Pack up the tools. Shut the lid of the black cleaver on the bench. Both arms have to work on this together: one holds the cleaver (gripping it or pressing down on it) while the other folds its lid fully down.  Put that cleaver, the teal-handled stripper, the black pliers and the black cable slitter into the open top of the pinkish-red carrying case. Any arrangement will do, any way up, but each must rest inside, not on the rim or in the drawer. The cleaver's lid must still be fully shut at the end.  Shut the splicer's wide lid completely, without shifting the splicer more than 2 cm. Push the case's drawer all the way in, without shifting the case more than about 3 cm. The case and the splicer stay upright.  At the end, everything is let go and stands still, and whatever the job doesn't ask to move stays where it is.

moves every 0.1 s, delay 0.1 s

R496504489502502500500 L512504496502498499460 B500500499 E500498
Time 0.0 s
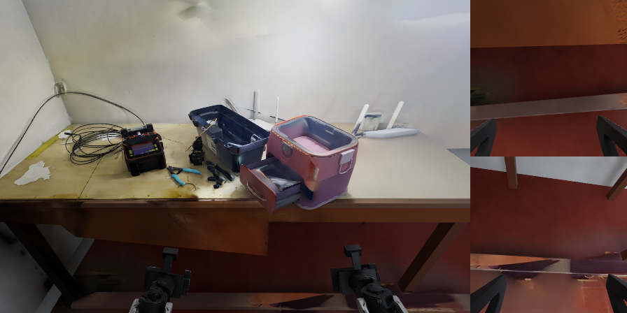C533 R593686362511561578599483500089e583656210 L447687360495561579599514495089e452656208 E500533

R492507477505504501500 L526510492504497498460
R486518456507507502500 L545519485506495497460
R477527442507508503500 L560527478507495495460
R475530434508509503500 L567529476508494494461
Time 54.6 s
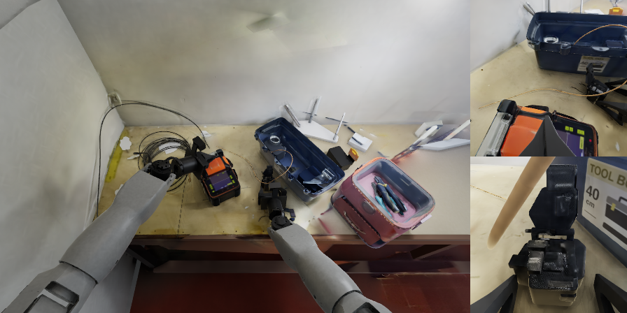C554 R536723373494533594600499507068e571648235 L481675378571542556562500422000e410632245 E500554

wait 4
R500499499500500500460
R500499499500500500460
R500499500500500500460
R500498501500500500460
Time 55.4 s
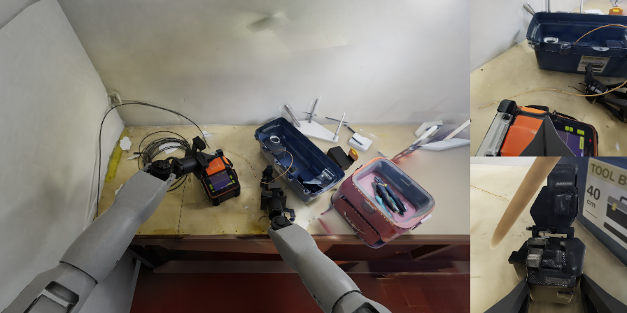C554 R536724373494533594600499507044e571648235 L481675378571542556562500422000e410632245 E500554

R500498500500500500460
R500499499500500500460
hold
hold
R500498501
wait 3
R502495489497500500490
R505490478494500500490
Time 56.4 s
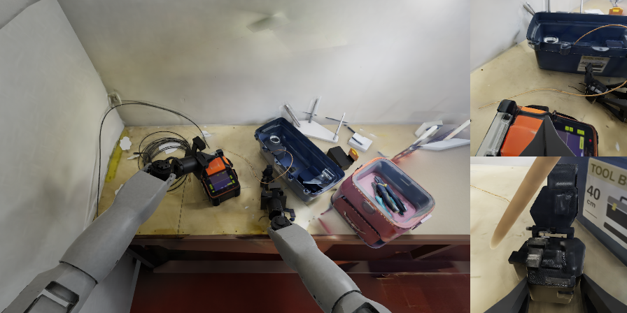C554 R536723373494533594600499507044e571649233 L481675378571542556562500422000e410632245 E500554

R506488466492500500490
R513493459491501500490
R516494458490501500490 L508500498499505497500
R514490461491501500490 L517501496498509493500
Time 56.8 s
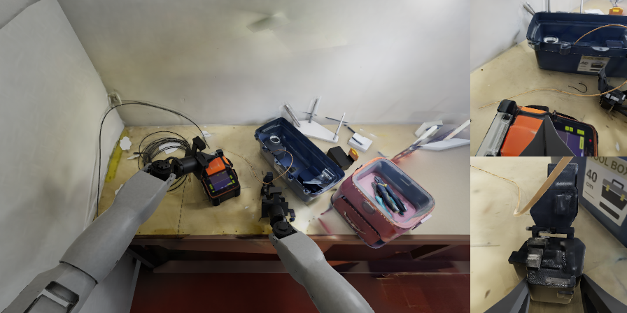C554 R536721360494546589600500507044e577650221 L482675377572541555561499421000e411632246 E500554

R510489462494500500490 L526503495495515489500
R508486467498499500490 L535504493493519486500
R510476469497494500490 L540504495492521485500
R514468470495489500490e539490470 L541501497492521485500
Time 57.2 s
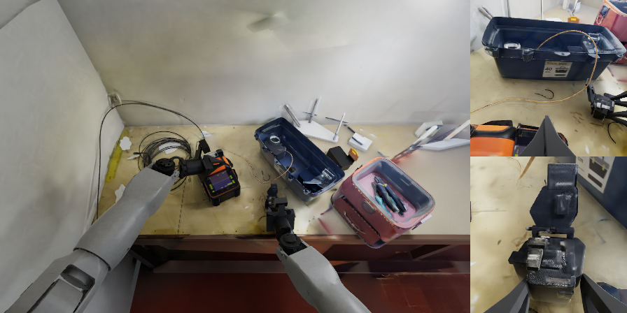C554 R539718345492554584600500509044e586650207 L492678372589533532539484409000e418632254 E500554

R514454484495482500490 L542501497492521487500
R515449497495480499490 L543500498492520489500
R510461506498486499490 L528498502495511493500
R509461516499487499490 L530497503497508495500
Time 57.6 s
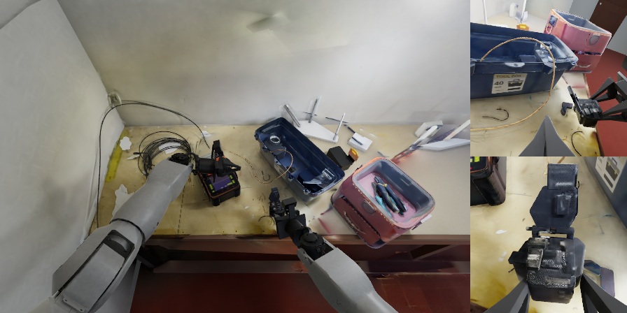C554 R542706337474562574595502532044e602646202 L507681369598520502508469405000e434629269 E500554

R503461517495485499490 L533500497496511495500
R498459516495484500490 L532506497496508497500
R506458522499488499490 L537499499498505498500
R508470519499492499490 L527495500
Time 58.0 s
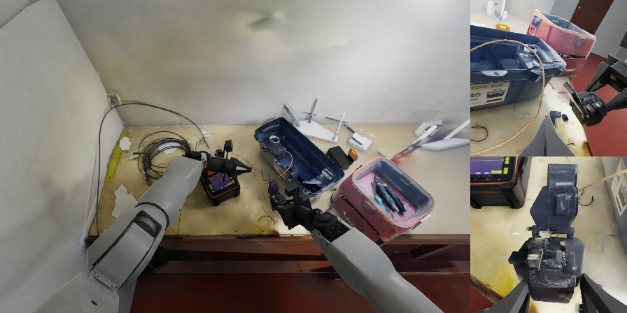C554 R543694341461568562587505549044e613642211 L517682368599514490496464407000e447626278 E500554

R503479511499494500490 L516499499
R500488505 L505500500
R497492502
R497494501
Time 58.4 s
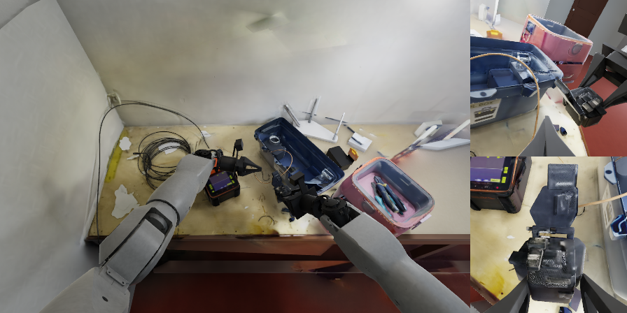C554 R546689344459570559584503555044e619639217 L524681367598512488493464407000e452626279 E500554

R497494502
R498493503
R499493503
R499494502
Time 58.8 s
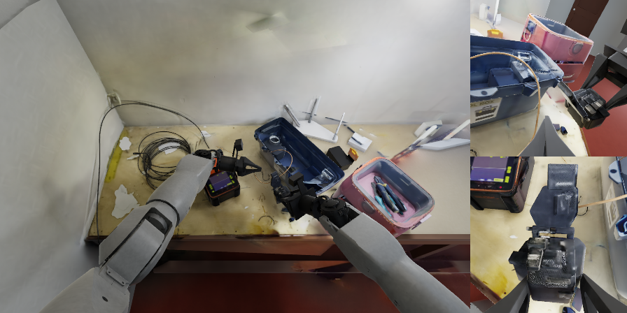C554 R545689344458569558583504555044e619639217 L524681368598513488493464407000e452626279 E500554

R500496502
R500498501
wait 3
L510500495501499500500
L520502489
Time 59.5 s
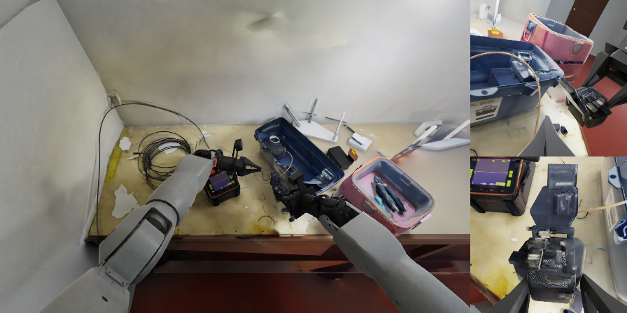C554 R544688344457569559583504555044e619639217 L524681368599513489494464407000e452626279 E500554

L525502483
L527504480
L522496482
L516488484
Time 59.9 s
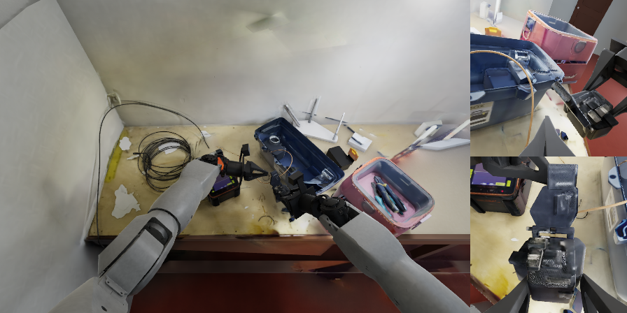C554 R544688344457569559583504555044e619639217 L532683363599514490496465406000e451630274 E500554

L511486484
L504490485
L505494483
L507496481
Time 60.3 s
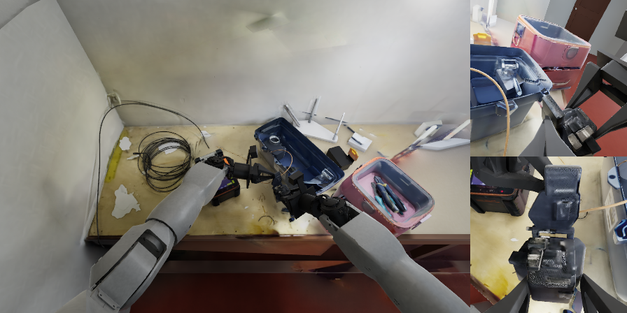C554 R544688345457569559583504555044e619639217 L536678358599513490495466406000e447633269 E500554

L508499482
L508502483
L507506487
L505508488
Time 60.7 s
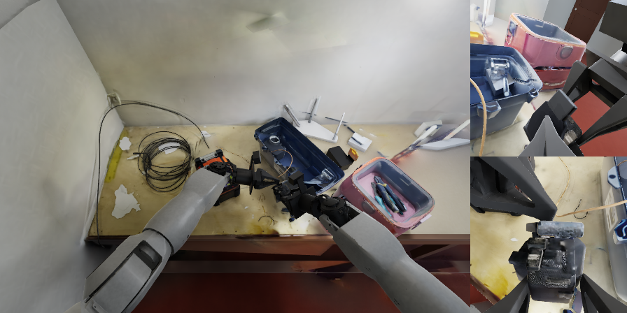C554 R544688344457569559583504555044e619639217 L539679352599513490495465406000e445635264 E500554

L504507492
L504506494
R500498500 L504503495
R500498500 L504501495
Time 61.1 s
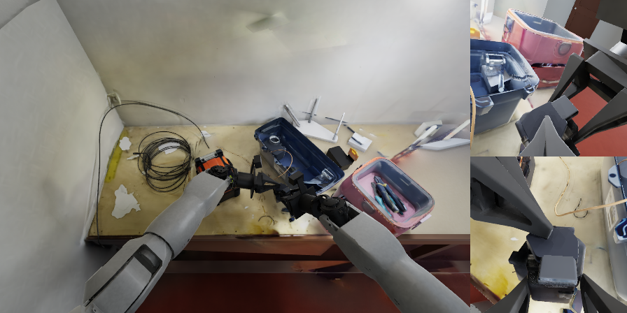C554 R545688344458569559583504555044e619639217 L540681350599513490495465406000e445636262 E500554

R499498500 L504500496
R499498500 L504500495
R499498500 L504500495
R500498500 L503500496
R499498500 L502501497
R499498500 L501500497
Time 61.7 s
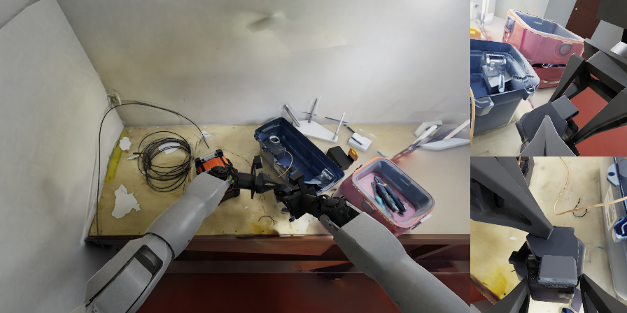C554 R545689344458569559583504555044e619639217 L540681350599513491496466406000e445636262 E500554

R499497500 L501499497
R499497500 L501499498
R499498500
R499497501
R499497501
R499497501 L495491502
R499497501 L489483505
R500497501 L472478511501497500500
L457474518502493501500
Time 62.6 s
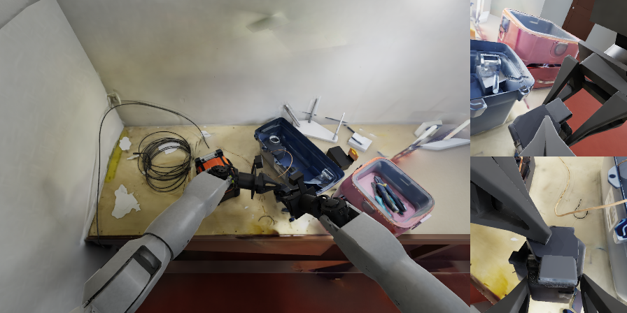C554 R544688344457568559583504555044e619639217 L540679348598513488493465407000e442636261 E500554

R514498500 L440482528505485505500
R525494500499499500490 L430488536508479508500
R541486501501498500490e535478497 L428495536509476510500
R558482502502498499490e545470495 L431499533508476511500
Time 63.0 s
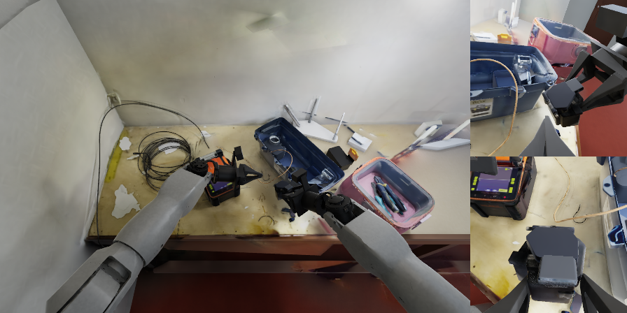C554 R547684346454567559582506557044e622637217 L520673358597521508514472405000e429636255 E500554

R568480502502497498490 L435500532508478512500
R569479502503497498490 L439497531508479512500e478497480
R565480500502497499490 L446495529508482511500e484497485
R563481499502497500490 L452493527507484509500
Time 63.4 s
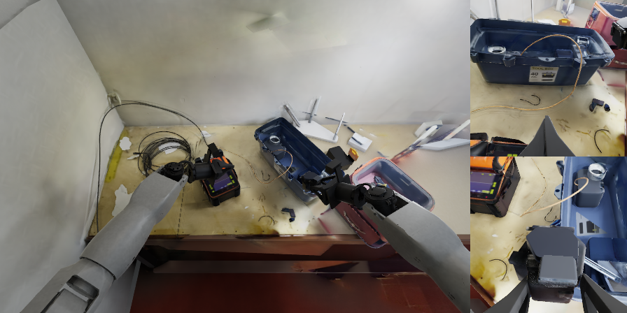C554 R571673349451563561580503560044e639625216 L496676369586535539545487412000e417635247 E500554

R565484499501497499490 L462497519504488508500
R567487499501497499490 L465495518503489507500
R570490500501498499490e524470492 L473492516503491504500
R570492501501498499490e520474493 L478491515503493503500
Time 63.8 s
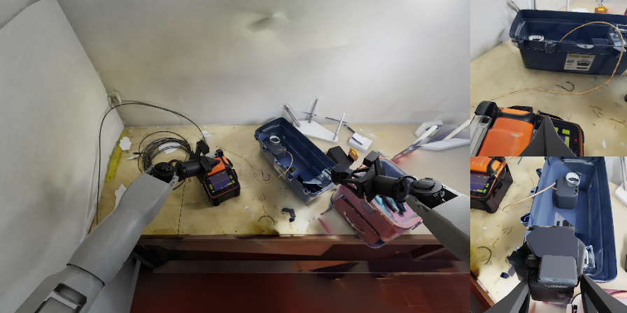C554 R594665350447559560576502565044e651613214 L484677375575542552558497419000e414634244 E500554

R568500501500499499490 L486492510502496501500
R565506498499498499490 L491491508
R559511500500499499490 L493491507
R553515500500499499490 L492491507
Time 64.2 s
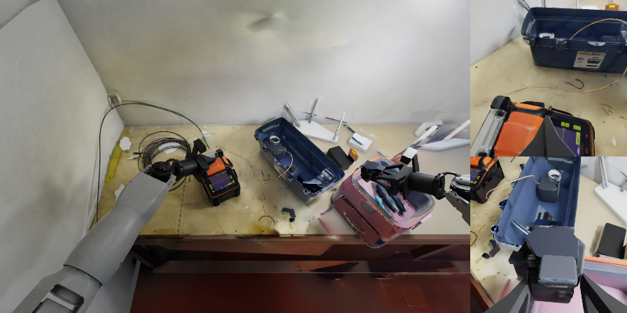C554 R618663351444557560573501568044e656606213 L482677376572543554560499420000e413634244 E500554

R534528497499498499490 L492491508
R520535497 L493491507
R503537498500498499490 L494492506
R493536498 L496495504
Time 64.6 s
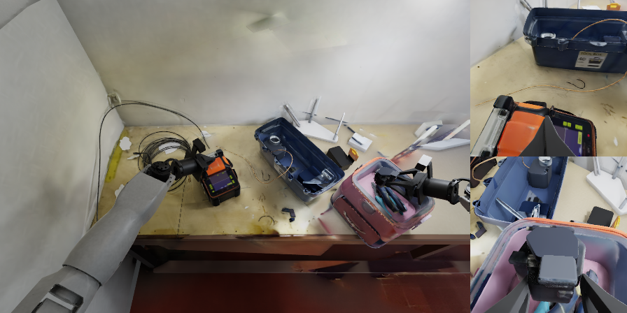C554 R630672350443557559571500570044e656606215 L481677377572543555561500421000e413634244 E500554

R488530500 L498496502
R488523502 L500497501
R492518503 L499498501
R496518502 L500498501
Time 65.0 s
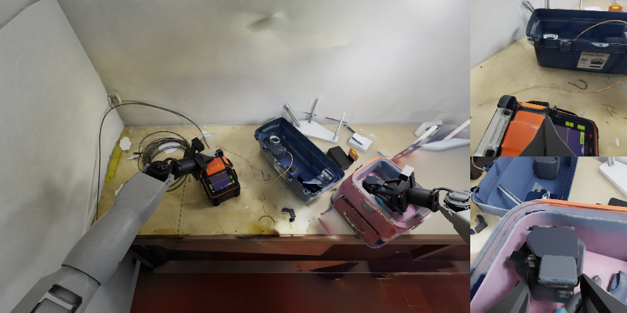C554 R624684349441557557570501571044e651613217 L480676377572542556562500421000e412633244 E500554

R502515500
R505512499
R506507499
R504503499
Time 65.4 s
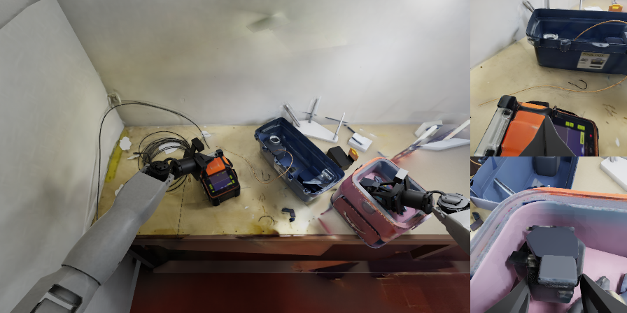C554 R623688350441557558570501571044e649615218 L480676377572542556562500421000e412633244 E500554

R503502499
R503502499
R503502499
R503502499
R503502498
R502501499
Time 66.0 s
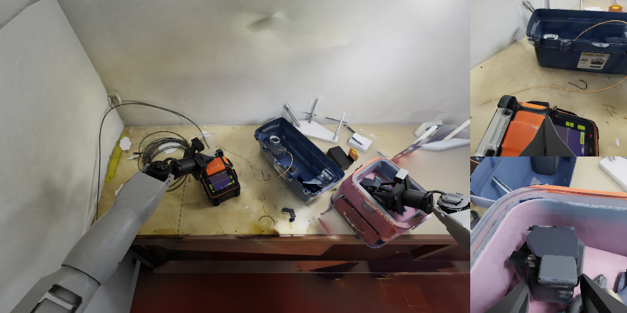C554 R624689350442557558570500571044e649615218 L480676377572542556562500421000e412633244 E500554

R501501499
hold
hold
hold
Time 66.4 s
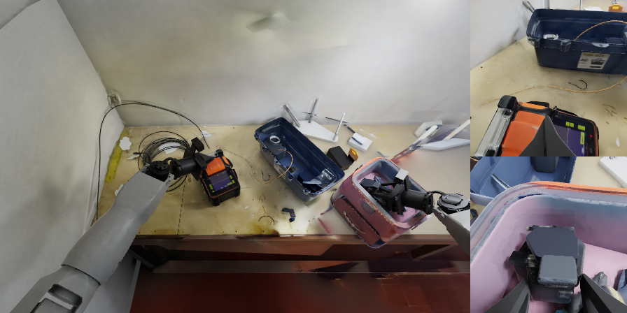C554 R624689350442558557571500571044e649615218 L480676377571542556562500421000e412633244 E500554

hold
R501499500500499500514
R501499500500499500514
R500498501500500500513
hold
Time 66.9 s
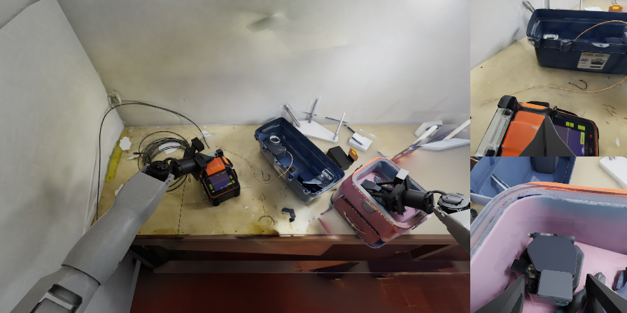C554 R624689350442557558570500571055e649615219 L480676377571542556562500421000e412633244 E500554

R500500498
hold
hold
R504489497
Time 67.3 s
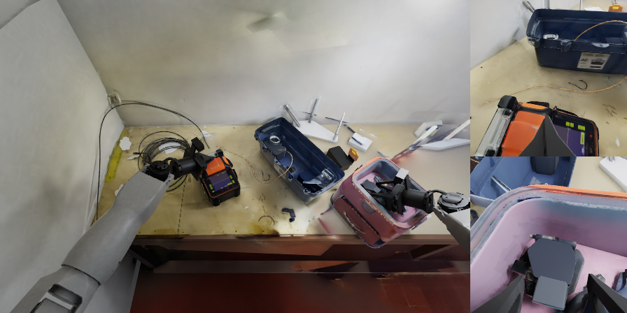C554 R624688350442557558570500571056e649615219 L480676377571542556562500421000e412633244 E500554

R508477495
R509466495499501499500
R513461495497503498500
R500463494496505497500
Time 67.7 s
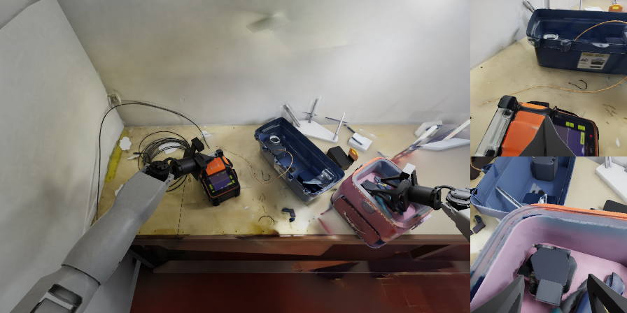C554 R626679350443558558571500571056e652611216 L480676377571542556562500421000e412633244 E500554

R487468492495507497500
R463482483494508498500
R448493476492509498500
R434505470491509499500
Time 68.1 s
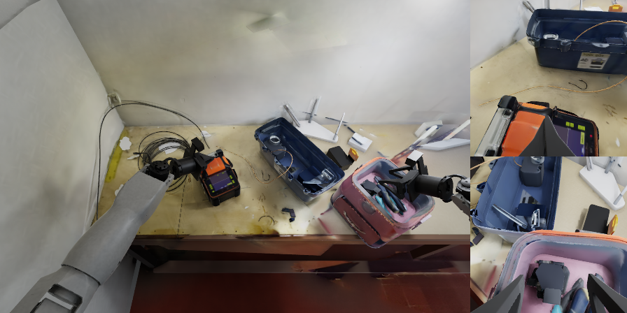C554 R621666349454565561579498561056e657605211 L480676377571542556562500421000e412633244 E500554

R431509471492510499500e475531481
R434518475492510499500e466540485
R435526477492510499500
R439534480493509499500
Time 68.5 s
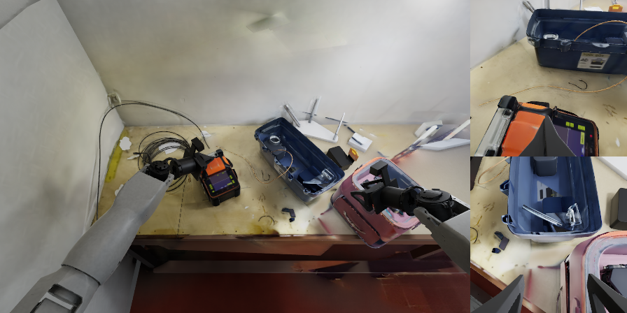C554 R597671339466573559587501549056e649615205 L480676377571542556562500421000e412633244 E500554

R443538484493510498500
R446540487493509497500
R445541489493510497500
R446544491494509497500
